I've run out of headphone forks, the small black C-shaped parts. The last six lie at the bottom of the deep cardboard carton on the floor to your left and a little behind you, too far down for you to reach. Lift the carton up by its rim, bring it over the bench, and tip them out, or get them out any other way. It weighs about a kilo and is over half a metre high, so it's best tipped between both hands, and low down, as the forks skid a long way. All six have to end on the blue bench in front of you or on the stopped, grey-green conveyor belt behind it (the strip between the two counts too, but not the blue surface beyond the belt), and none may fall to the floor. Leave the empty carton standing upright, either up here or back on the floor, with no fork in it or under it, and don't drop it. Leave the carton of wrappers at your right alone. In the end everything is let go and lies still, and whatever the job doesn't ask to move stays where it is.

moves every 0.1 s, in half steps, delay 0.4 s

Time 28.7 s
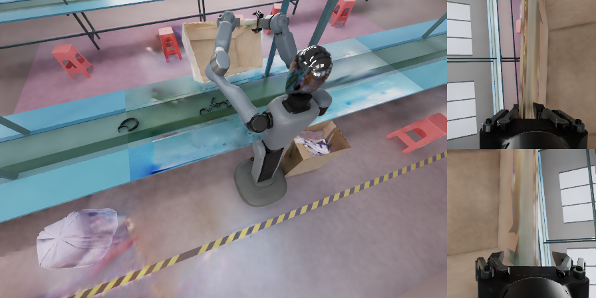C562 R551639589458532585498406535081e632685502 L490639584481539590505592461019e489621428

R503494484502496501508
R502498494e513498500
Re510496501
hold
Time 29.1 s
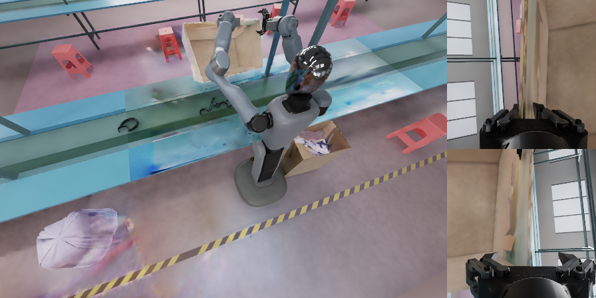C562 R555633576452527583497404529101e640687502 L490639584481539590505592461019e489621428

hold
hold
L491496495
L482494490502502501490
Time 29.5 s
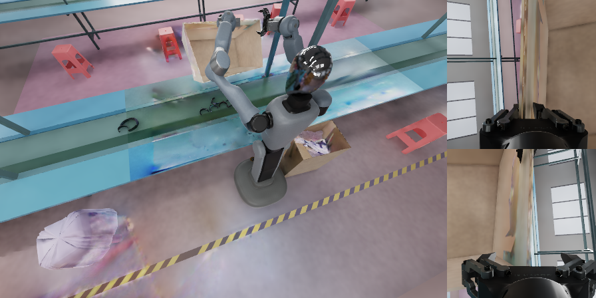C562 R556633576451527583497404529103e642687502 L490639584481539590505592461019e489621427

L457488476503504499490
L441482462503506499490
L421476440503508497490
L408476426503510497490
L398482406501512496490
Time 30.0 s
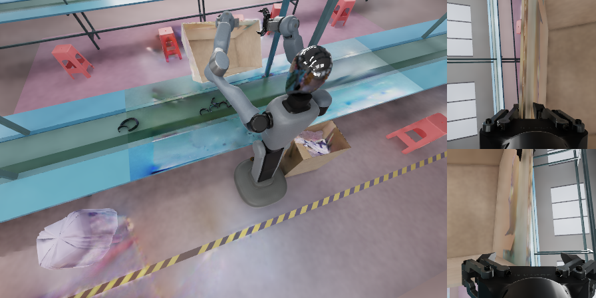C562 R556633576451527583497404529103e642687502 L486639583483538591504592462019e486622424

L396484394501516496490
L402488382501516496490
L412490377503514497490
L425492370503514499490
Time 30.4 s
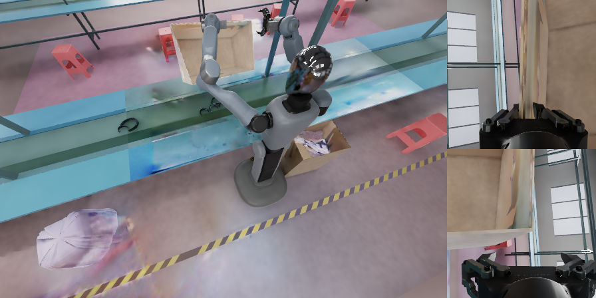C562 R556633576451527583497404529103e642687502 L470635571489536593503593464019e477625412

L437494366501514496490
L450494362501512498490
L458492358503510499490
L472490354504506499490e485586405
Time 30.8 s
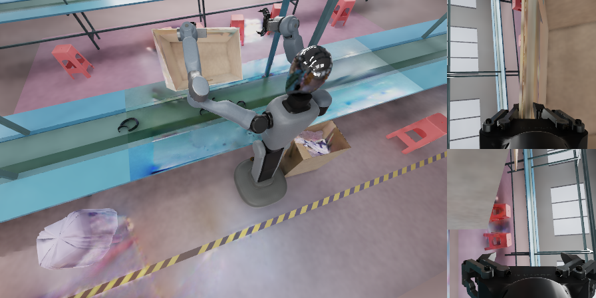C562 R556633576451527583497404529103e642687502 L448634547498535593500594465019e466633391

L485488352505504497490e489596410
L498484350506502500490
L509478349506502500490
L514480349508500501490
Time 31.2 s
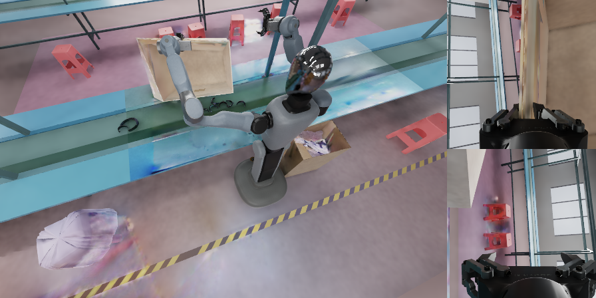C562 R556633576451527583497404529103e642687502 L432635513502536593499593464019e461649369

L518486348508496502490
L512490348510494503490
L511492350510494503490
L500498351511492504490
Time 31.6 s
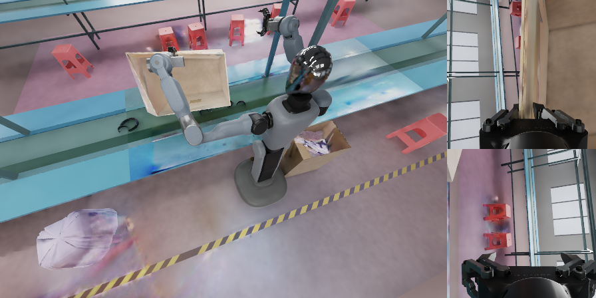C562 R556633576451527583497404529103e642687502 L427636485500535594500594465019e461668355

L492504352509490505490e541556444
L485508352509488505490e556530405
L486516350506486502490
L484512350504480501490
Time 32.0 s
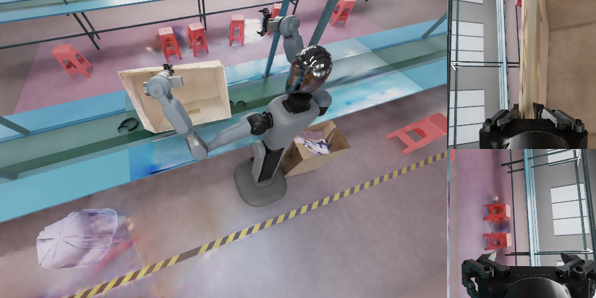C562 R556633576451527583497404529103e642687502 L424638453493531595503595470019e466690349

L493506355501480503490
L504494354499480502490e582486403
L510488354499478502490e587476407
L516480356497474501490
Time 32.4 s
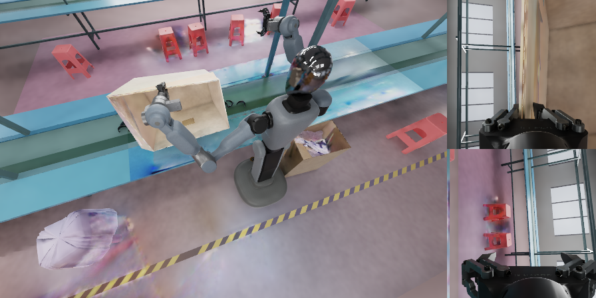C562 R556633576451527583497404529103e642687502 L417641417478525594506597476019e479698332

L521472358498472499490
L529470360496474499490e624434410
L531470361494472498490e674390399
L529470360491470495490
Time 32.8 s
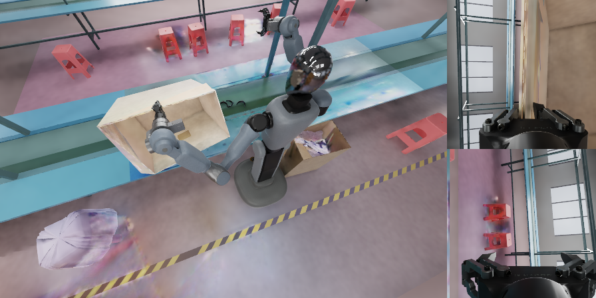C562 R556633576451527583497404529103e642687502 L415641385460525588510597477019e497695313

L529474360492468493490
L530474364494468492490e612414478
L532466363496468494490e604416490
L529472366495466490490
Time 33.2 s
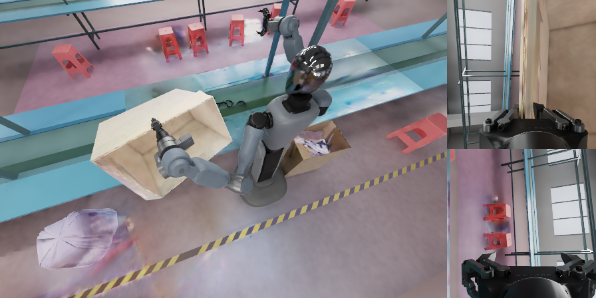C562 R556633576451527583497404529103e642687502 L419636357443527578516596478019e520684299

L527480366494466487490
L527484366494464485490e570416512
L526482363494460487490e572406519
L519498370495456482490
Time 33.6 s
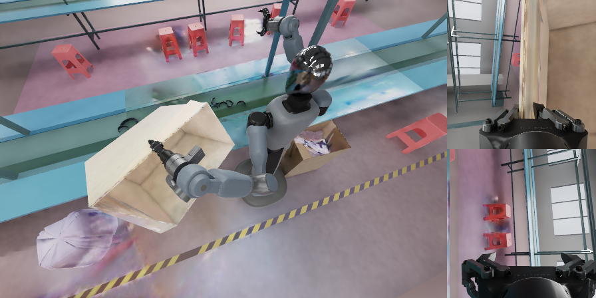C562 R556633576451527583497404529103e642687502 L424632326427534559527594479019e543668295

L513518376495456477490
L507542395498456474490
L505558407499454472490e515448518
L501588433502458469490e506464513
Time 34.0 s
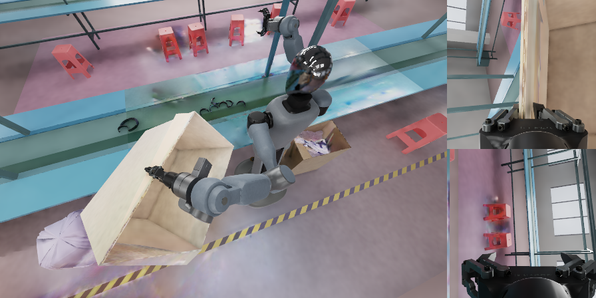C562 R556633576451527583497404529103e642687502 L428631295417544534542590486019e555655297

L496606454503462465490
L499628479507466465490
L502636492509470465490
L513644500511476468490e477534486
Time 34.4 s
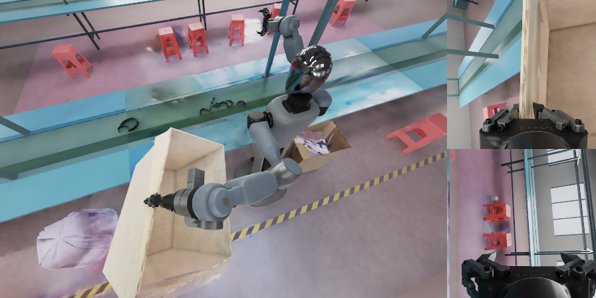C562 R556633576451527583497404529103e642687502 L430642270420559505559580504019e559647299

L518650502513478466490e474548483
L527652509516478470490
L530650512516478470490
L539650509518478470490
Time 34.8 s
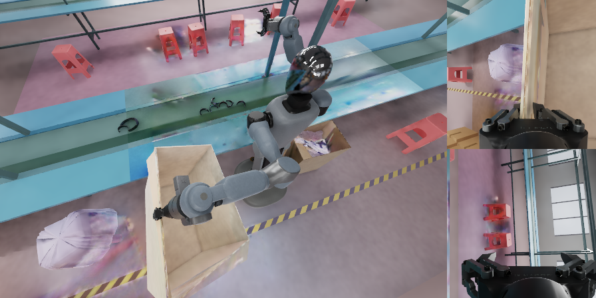C562 R556633576451527583497404529103e642687502 L431672260438578488573562528018e556647299

L544648508520476471490
L552640502521468473490
L556632497521462473490
L559620492523458476490
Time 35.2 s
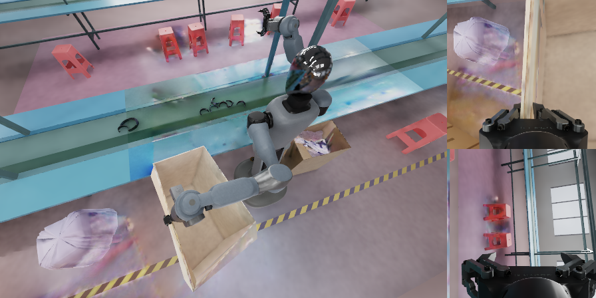C562 R556633576451527583497404529103e642687502 L436703258457589487576544549018e552656296

L560612490524454478490e482506498
L556614495525450481480e482510498
L550616502525450483480
L536628512525456489480
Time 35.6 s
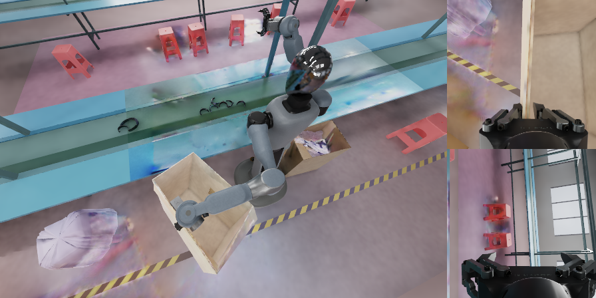C562 R556633576451527583497404529103e642687502 L445727255472595490566527570020e549662295

L526638523528458492490
L514642540528462497490e447462502
L517642539523460495479e440472504
L521648545516456495478
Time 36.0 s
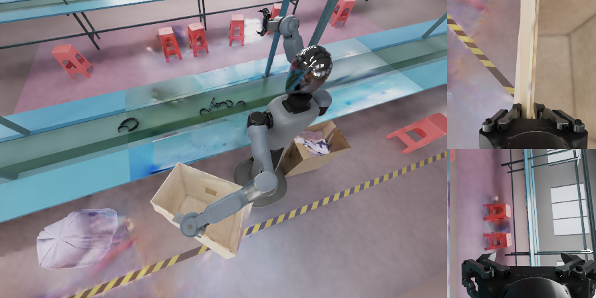C562 R556633576451527583497404529103e642687502 L456755250486599497534508594021e544667295

L514644559515460494478
L495628585513462498490
L485622604514460502490
L480610618510458503490
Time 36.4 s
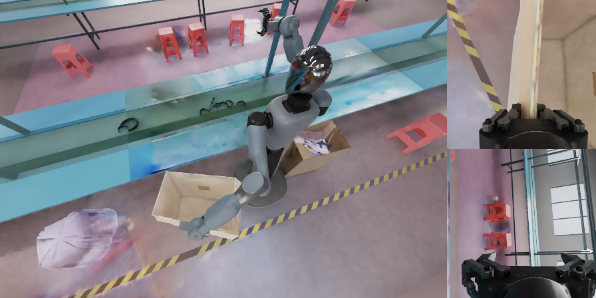C562 R556633576451527583497404529103e642687502 L455781256484598506509495599022e537669295

L472606630510456503490e502570507
L464594636511458504490e492572512
L459586632510458503490
L458568615510462501490
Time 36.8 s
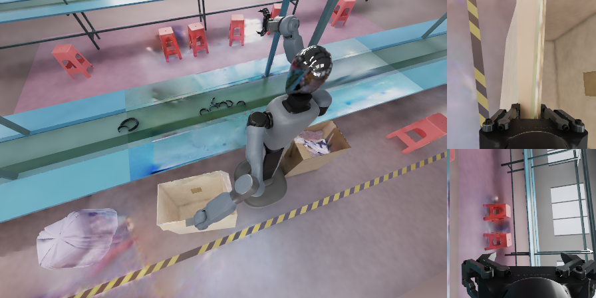C562 R556633576451527583497404529103e642687502 L455808266482598503477493597024e532678296

L459556600512468502490e464548520
L461538575511474504490e459524516
L465528556510478503490
L478518535510484501490
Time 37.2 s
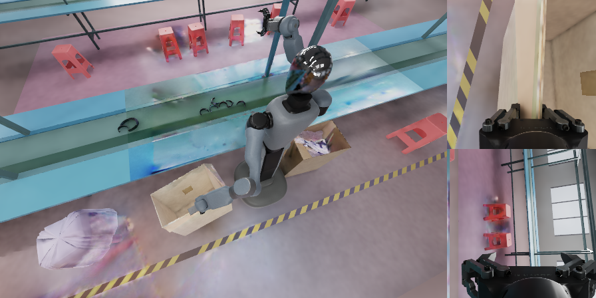C562 R556633576451527583497404529103e642687502 L450827286482598497447493584024e531693298

L484510524508492502490
L484500518507498504490e483490501
L483496520507500504490e486484498
L486492518505502504490
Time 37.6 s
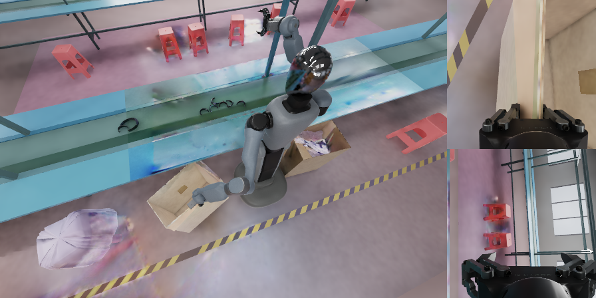C562 R556633576451527583497404529103e642687502 L444836298483599498431489571025e525702302

L489492515
L491494514
L490492518505502504490
L490494518
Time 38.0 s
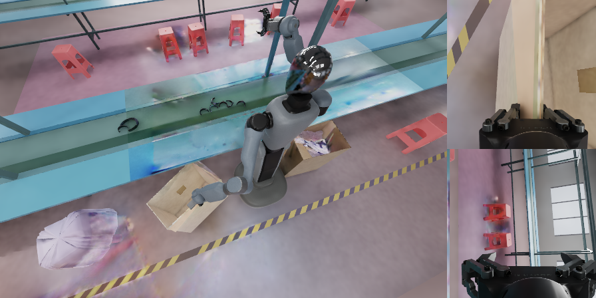C562 R556633576451527583497404529103e642687502 L443837298483599499429489570025e524703303

L492496512
L497498503
hold
hold
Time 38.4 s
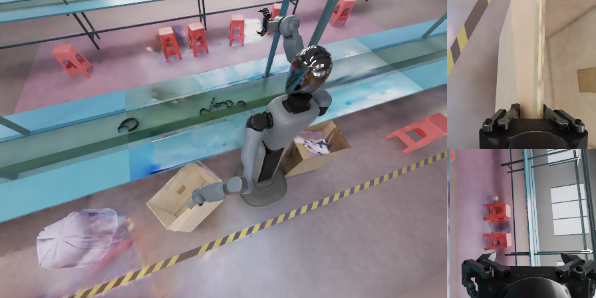C562 R556633576451527583497404529103e642687502 L443837299483598500430487570025e524702303

L506504496
L514506490
L534514473
L550522457
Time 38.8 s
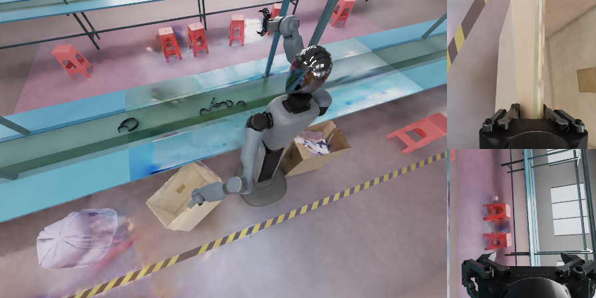C562 R556633576451527583497404529103e642687502 L442836300482598501430487570025e524702302

L564530445497500495490e508486494
L570534439496502494490e502486494
L570536439495504496490
L572542439495502496490
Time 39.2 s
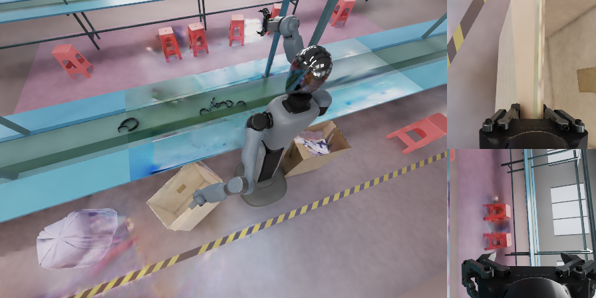C562 R556633576451527583497404529103e642687502 L447839297481598502431485571025e525701302

L576546436496500494490
L570546439496502492490
L562542453496502492490e491516508
L552538462497502495490e489514509
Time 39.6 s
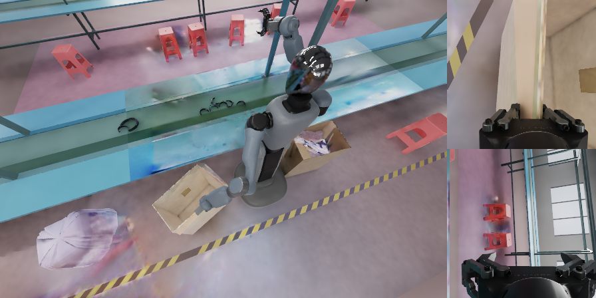C562 R556633576451527583497404529103e642687502 L459845288482598501432487573025e527701301

L538526474
L529520482
L520512492
L514508496
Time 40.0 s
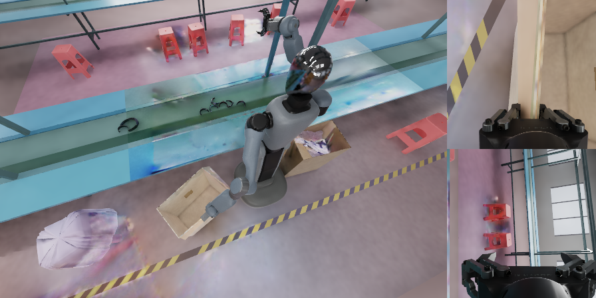C562 R556633576451527583497404529103e642687502 L469853278485599500433489574023e528704302

L511506499
L511506499
L511506499
L511506499
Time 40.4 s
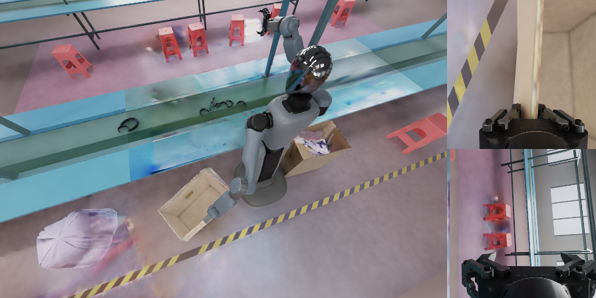C562 R556633576451527583497404529103e642687502 L471854276485599500433490574022e528706303

L506504500
L504502501
hold
hold
L502500501498500499530
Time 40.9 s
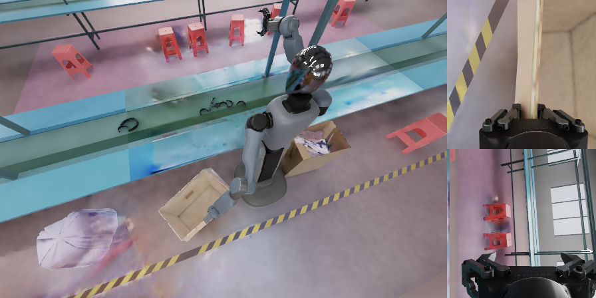C562 R556633576451527583497404529103e642687502 L472855276486599500433491574022e528706303

L502500501498500499531
L499500502500500500526
L499498496500500500509
L500498494
L499498496
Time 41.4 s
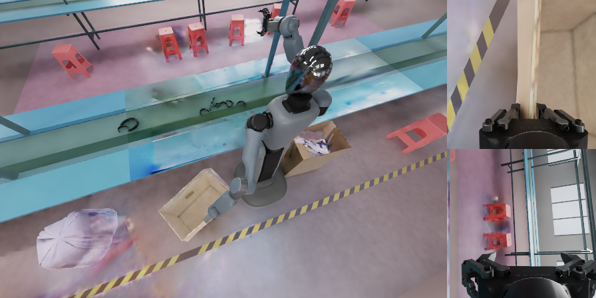C562 R556633576451527583497404529103e642687502 L473855277486599499433491574043e528706303

L499498496
hold
L500490500500500500516
L503480499500500500516
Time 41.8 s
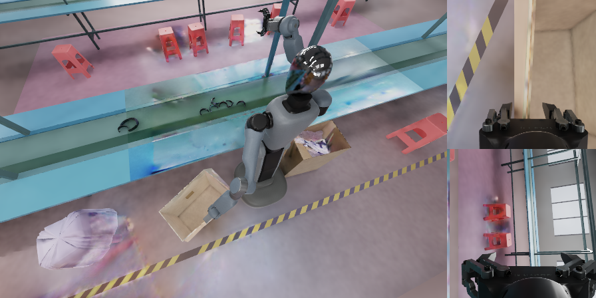C562 R556633576451527583497404529103e642687502 L473855277486599500433491574051e528706303

L506456500500500500520
L511436504500500500512
L513412504500500500516e514402469
L516398509502502501511e513388473
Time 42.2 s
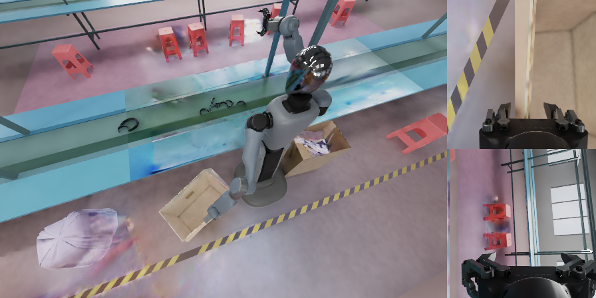C562 R556633576451527583497404529103e642687502 L473854276486599499433491574060e528704302

L516406507501504498516
L514420509503502499511
L507448511502500501516
L507466504500500500511
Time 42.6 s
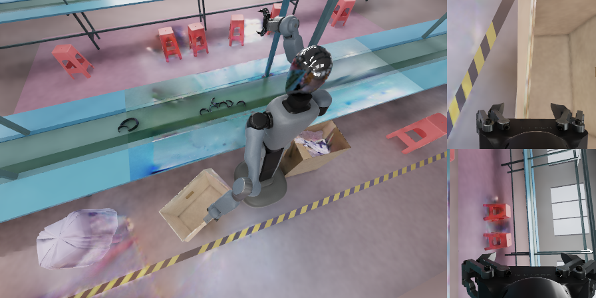C562 R556633576451527583497404529103e642687502 L474840275486599499433491573080e531690298

L504486508500500500507e492478499
L501494503e489488501
L503500503
L504502501
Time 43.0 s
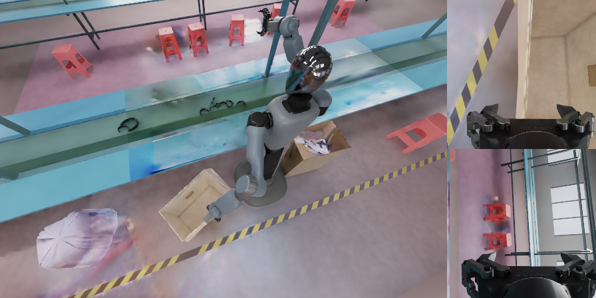C562 R556633576451527583497404529103e642687502 L476825276486599499433491574098e534676295

hold
hold
hold
hold
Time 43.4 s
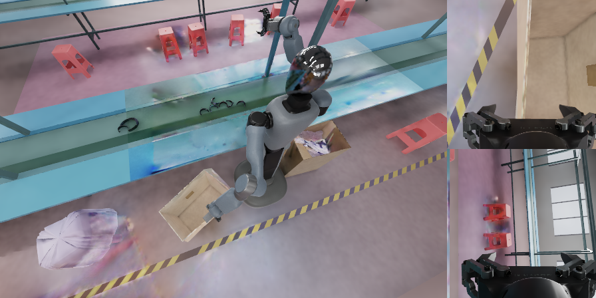C562 R556633576451527583497404529103e642687502 L476824276486599498433492574103e533673295

hold
hold
hold
hold
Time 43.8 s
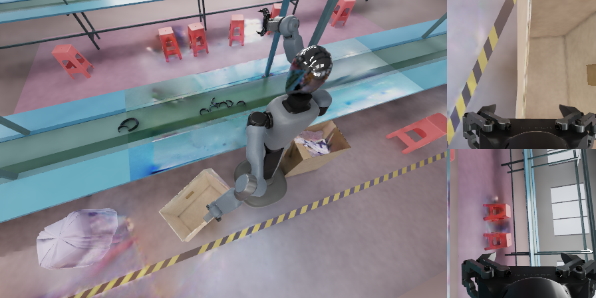C562 R556633576451527583497404529103e642687502 L477824276486599499433492574103e533673295

hold
hold
hold
hold
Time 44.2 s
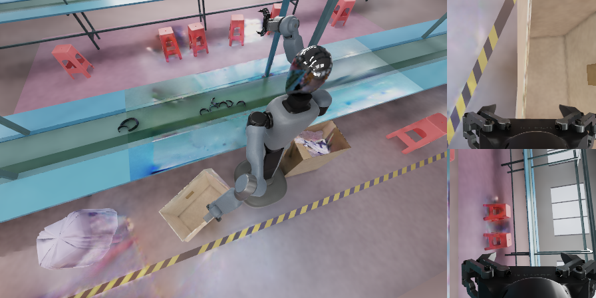C562 R556633576451527583497404529103e642687502 L477824276486599499433492574103e533673295

hold
hold
hold
hold
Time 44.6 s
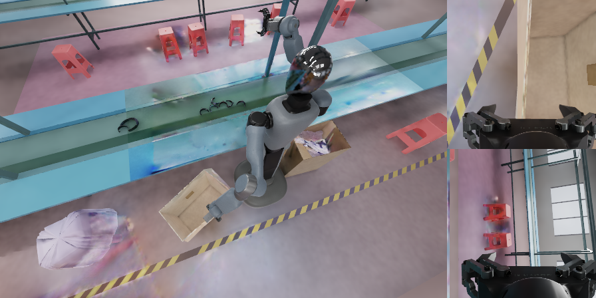C562 R556633576451527583497404529103e642687502 L477824276486599499433491574103e533673295

done
